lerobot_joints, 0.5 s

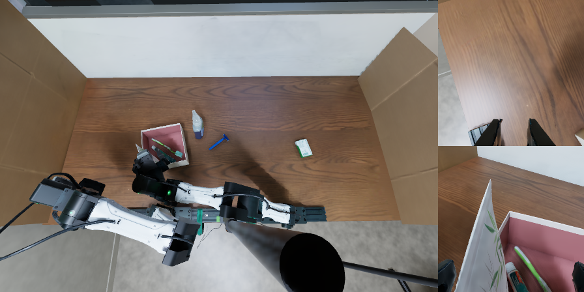R joints 79 133 99 8 48 17, 240 320 173, 84 45 -30, 48 -87 5, 77. L joints 69 54 65 -66 0 0, 79 470 267, 19 53 -83, 94 -33 0, 19. Camera 28 31 907, 32 0 -95, -1 -100 0
{"right_j1.pos": 79.5, "right_j2.pos": 132.7, "right_j3.pos": 99.1, "right_j4.pos": 7.9, "right_j5.pos": 48.2, "right_j6.pos": 16.6, "right_grip.pos": 83, "left_j1.pos": 69.3, "left_j2.pos": 54.1, "left_j3.pos": 65.2, "left_j4.pos": -66.3, "left_j5.pos": 0.3, "left_j6.pos": -0.2, "left_grip.pos": 21}

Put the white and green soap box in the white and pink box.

{"right_j1.pos": 75.8, "right_j2.pos": 131.6, "right_j3.pos": 95.1, "right_j4.pos": 14.6, "right_j5.pos": 34.7, "right_j6.pos": 8.6, "right_grip.pos": 91, "left_j1.pos": 69.3, "left_j2.pos": 54.1, "left_j3.pos": 65.2, "left_j4.pos": -66.3, "left_j5.pos": 0.3, "left_j6.pos": -0.2, "left_grip.pos": 21}
